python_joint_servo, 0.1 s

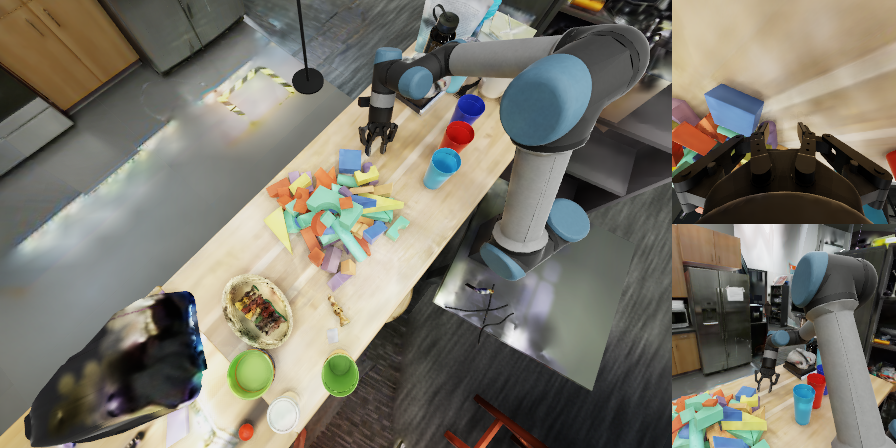R joints -209 -60 99 -102 -72 8, 540 -64 45, -22 48 -85, -69 -69 -21, 45. Camera 407 477 917, 14 -26 -95, -88 -47 0
arm.servo_j([-3.656, -1.043, 1.725, -1.785, -1.257, 0.142])
arm.gripper.move(0.045)

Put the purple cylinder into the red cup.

arm.servo_j([-3.627, -1.019, 1.713, -1.803, -1.244, 0.170])
